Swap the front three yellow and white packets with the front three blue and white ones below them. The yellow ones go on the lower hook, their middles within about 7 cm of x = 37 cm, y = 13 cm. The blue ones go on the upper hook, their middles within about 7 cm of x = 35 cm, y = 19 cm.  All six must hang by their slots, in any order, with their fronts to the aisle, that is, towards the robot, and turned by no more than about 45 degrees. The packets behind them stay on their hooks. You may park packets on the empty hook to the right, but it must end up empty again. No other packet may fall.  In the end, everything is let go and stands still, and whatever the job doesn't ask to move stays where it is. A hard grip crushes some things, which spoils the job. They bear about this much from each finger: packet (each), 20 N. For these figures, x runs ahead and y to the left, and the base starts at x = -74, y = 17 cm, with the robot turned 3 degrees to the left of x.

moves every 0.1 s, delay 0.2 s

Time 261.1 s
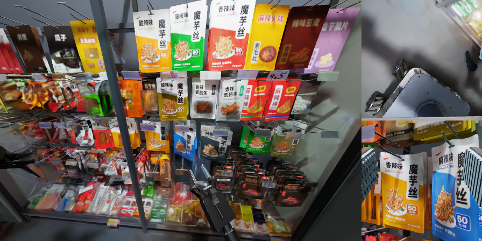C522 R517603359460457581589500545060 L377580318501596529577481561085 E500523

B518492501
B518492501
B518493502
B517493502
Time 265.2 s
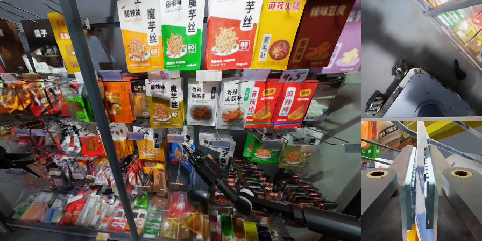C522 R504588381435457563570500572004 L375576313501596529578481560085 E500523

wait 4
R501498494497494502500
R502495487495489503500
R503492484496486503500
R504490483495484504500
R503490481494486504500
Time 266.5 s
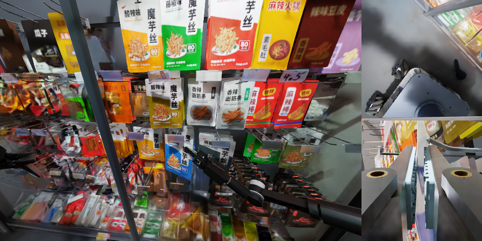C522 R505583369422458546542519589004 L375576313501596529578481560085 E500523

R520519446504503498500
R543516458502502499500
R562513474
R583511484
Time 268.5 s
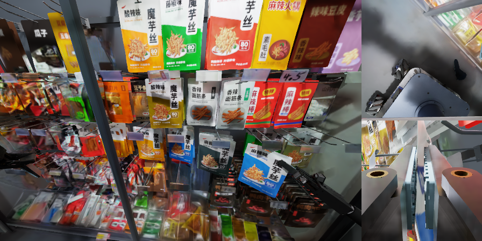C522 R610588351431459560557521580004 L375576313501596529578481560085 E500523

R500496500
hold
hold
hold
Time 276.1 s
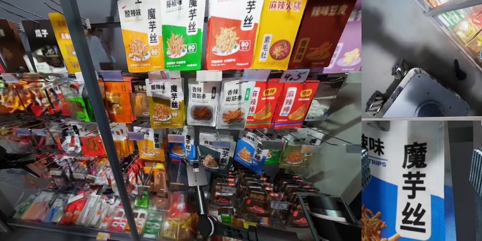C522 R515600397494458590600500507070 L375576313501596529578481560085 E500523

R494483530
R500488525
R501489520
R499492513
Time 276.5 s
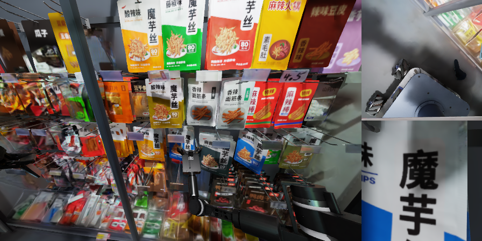C522 R511594412498457590600499502082 L375576313501596529578481560085 E500523

R498495509
R494498506
R490499503
R487500501
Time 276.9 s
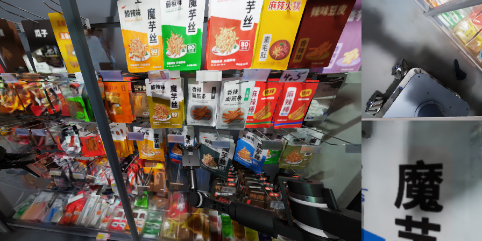C522 R511591417498457590600499502082 L375576313501596529578481560085 E500523

R487500500
R491501494500496501485
R494501488500492501485
R502503485500487500469
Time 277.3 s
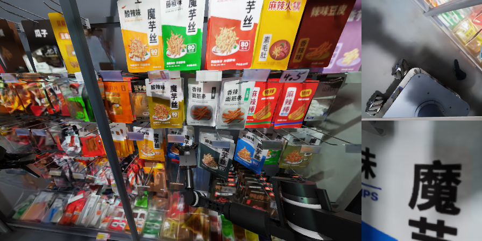C522 R507591418498457590600499501082 L375576313501596529578481560085 E500523

R506503483500484499483
R506503486500481498476
R504502488500479499489
R504502494500489499493
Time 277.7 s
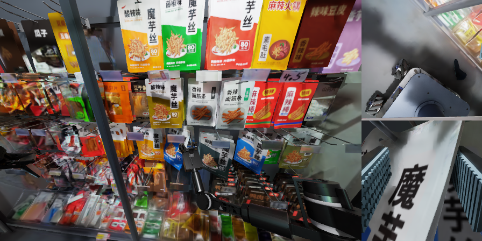C522 R506591411478457588597501524041 L375576313501596529578481560085 E500523

R504501500
hold
hold
hold
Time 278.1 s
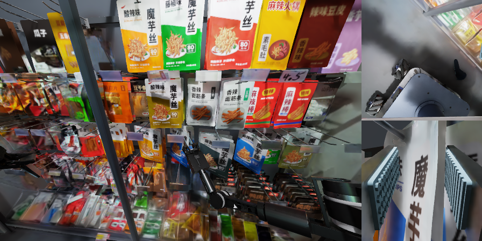C522 R507592409466457584592500538031 L375576313501596529578481560085 E500523

hold
hold
hold
hold
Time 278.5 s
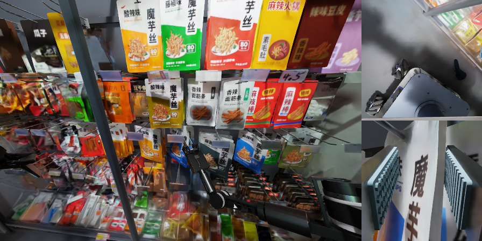C522 R507592409466457584592500538031 L375576313501596529578481560085 E500523

hold
hold
hold
hold
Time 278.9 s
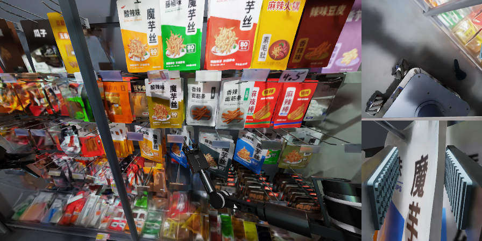C522 R507592409466457584592500538031 L375576313501596529578481560085 E500523

hold
hold
hold
hold
hold
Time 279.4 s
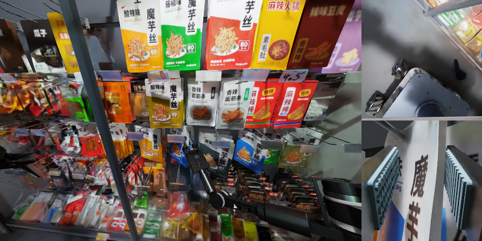C522 R507592409466457584592500538031 L375576313501596529578481560085 E500523

hold
R500499505500498500500
R501498509500496500500
R499499509501494499495
R497501508501491499495
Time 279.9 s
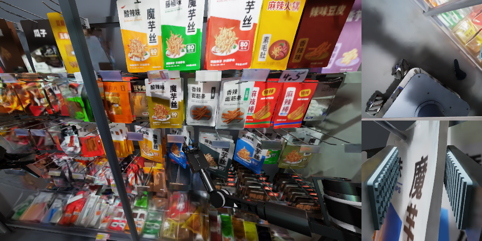C522 R506592409464457583592501540031 L375576313501596529578481560085 E500523

R497501497500492500488
R498500485500494499493
R500500490500497500486
R501501499500499500491
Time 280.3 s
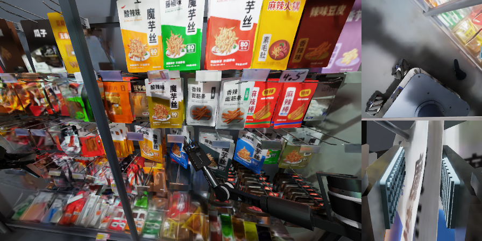C522 R505591410454457578586500551020 L375576313501596529578481560085 E500523

R500500500500500500495
hold
hold
hold
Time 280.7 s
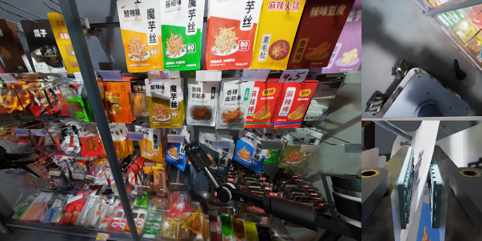C522 R505591408453457577585500553010 L375576313501596529578481560085 E500523

hold
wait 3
R501498493500496501500
R501495486499492501500
R501494475498487501500
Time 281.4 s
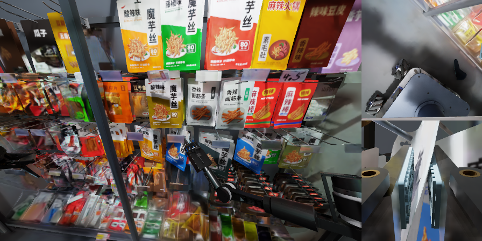C522 R505591408452457576584500554009 L375576313501596529578481560085 E500523

R502494467497483503500
R501495464498486503500
R500495463498490502500
R499495465497493502500
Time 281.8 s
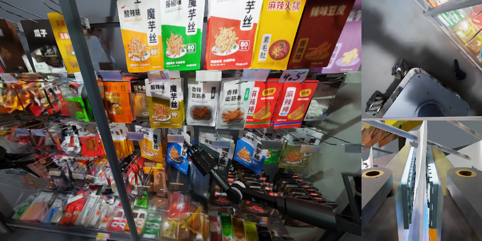C522 R504589396439458567572506569007 L375576313501596529578481560085 E500523

R499495467498495502500
R499494472498497502500
R499493477498499502500
R498492480496500503500
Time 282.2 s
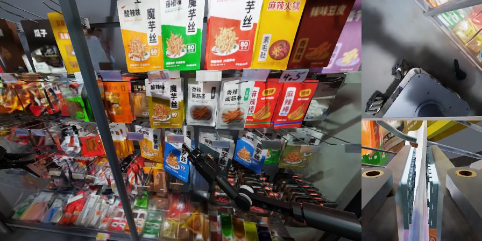C522 R503586381433458561564510576007 L375576313501596529578481560085 E500523

R498492481495500504500
R498496478496498504500
R498500475497496502500
R504513472500495500500
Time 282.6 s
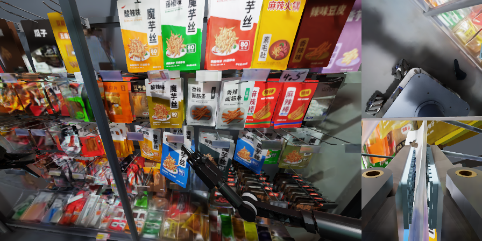C522 R502583371434458563563516576007 L375576313501596529578481560085 E500523

R509525470502494499500
R527522465503487498500
R544515459503481498500
R564512470503490497500
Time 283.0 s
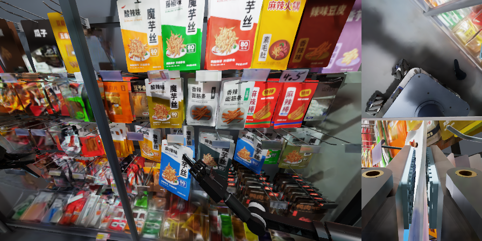C522 R505589358428457555553517583007 L375576313501596529578481560085 E500523

R578510483
R589507488
R596507488
R593504488
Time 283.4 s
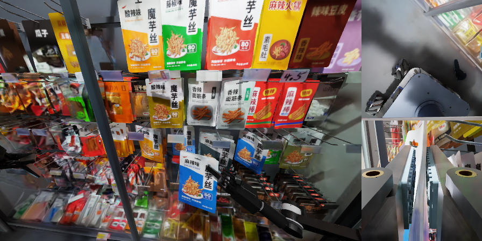C522 R533593347421458544543514589007 L375576313501596529578481560085 E500523

R589502488
R585497487501504500500
R583494487501507500500
R573494492499508500500
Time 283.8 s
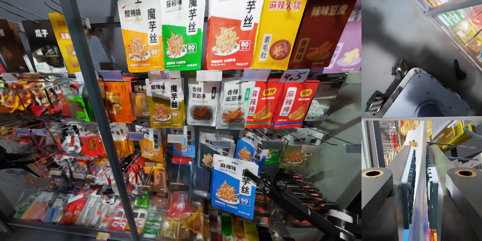C522 R573594341421458545544513589007 L375576313501596529578481560085 E500523

R563495496499508500500
R550497510497507501500
R539499524495507503500
R523496528497504503500
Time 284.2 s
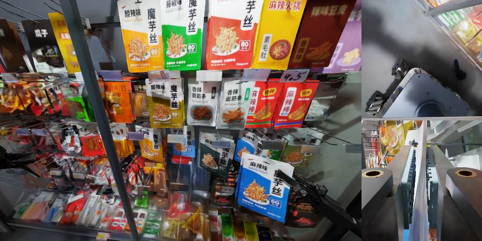C522 R600592338426457553552514584007 L375576313501596529578481560085 E500523

R508493529498501502500
R502489522
R501486513
R501482507
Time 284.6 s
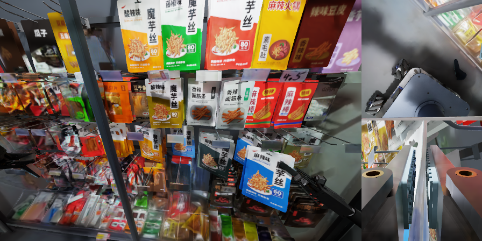C522 R611591351431459560557521579007 L375576313501596529578481560085 E500523

R501478504
R501486502
R501496500
hold
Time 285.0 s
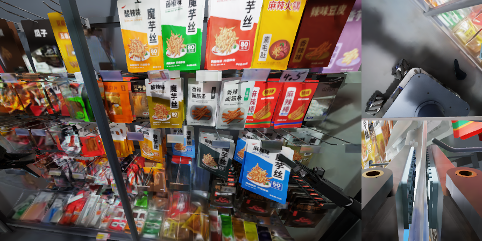C522 R611584354431459560557521579007 L375576313501596529578481560085 E500523

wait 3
R501501504498500501500
R502502508495499503500
R501501509497500502500
R500501508
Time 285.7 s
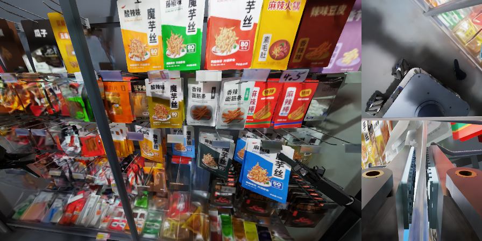C522 R612583354432459560557522579007 L375576313501596529578481560085 E500523

R500502508500501501500
R501504508499502501500
R501505508502502498500
R501505509505502496500
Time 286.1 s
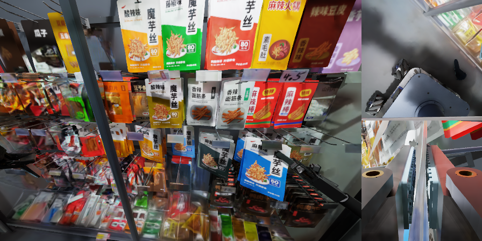C522 R612584359433459562557526578007 L375576313501596529578481560085 E500523

R499506513507507494500
R499507515509513492500
R499505517510514491500
R499504519510514490500
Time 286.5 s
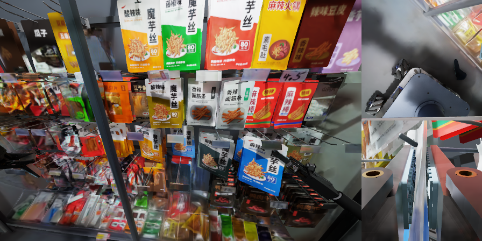C522 R613586363436459565566513574007 L375576313501596529578481560085 E500523

R500502512505508494500
R500500503
hold
hold
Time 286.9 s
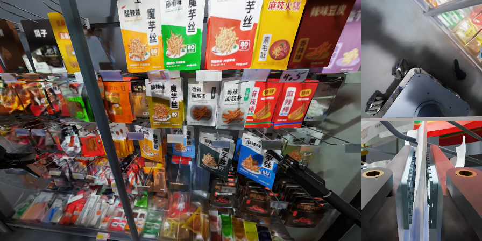C522 R612588369442458570577498564007 L375576313501596529578481560085 E500523

hold
R500500500500500500524
R500500500500500500524
R500500500500500500517
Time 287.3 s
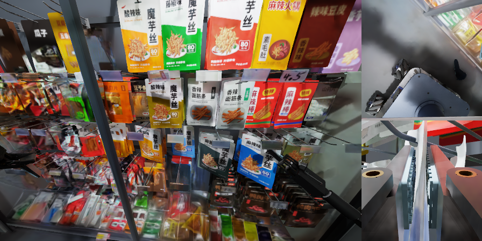C522 R612588369442458570577498564010 L375576313501596529578481560085 E500523

hold
hold
hold
hold
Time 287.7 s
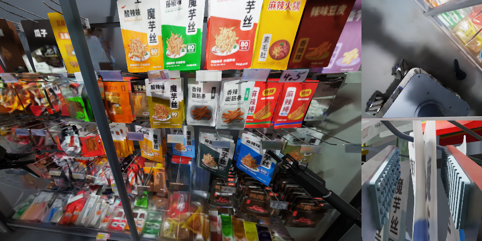C522 R612588369442458570577498564029 L375576313501596529578481560085 E500523

R507505492
R514510483
R520516474
R524520469
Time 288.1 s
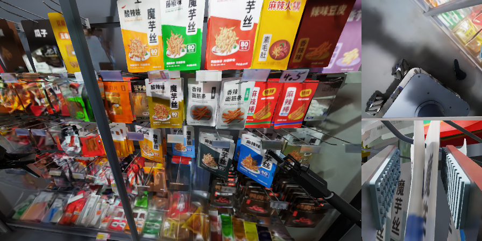C522 R614588367441458569577498564029 L375576313501596529578481560085 E500523

R517522462499491501500
R508522456499482502500
R470505471500484501506
R433487488500488500506
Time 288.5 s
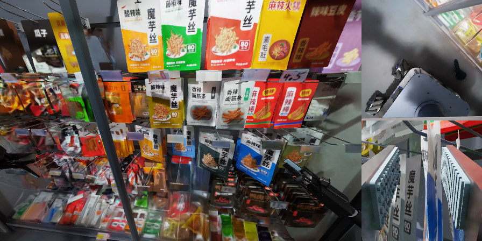C522 R622595355438457566574499568029 L375576313501596529578481560085 E500523

R412474496500490500512
R401468499500492500510
R411462502500492500512
R423458504501491500507
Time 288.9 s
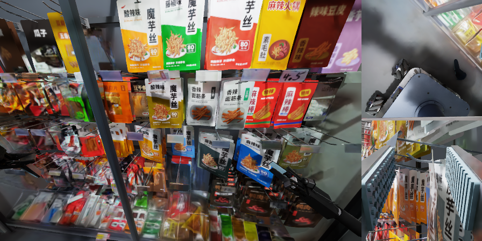C522 R592591346426457552557501582038 L375576313501596529578481560085 E500523

R429450506501492500509
R431444507501492500506
R434441508501494499510
R435440509501496499507
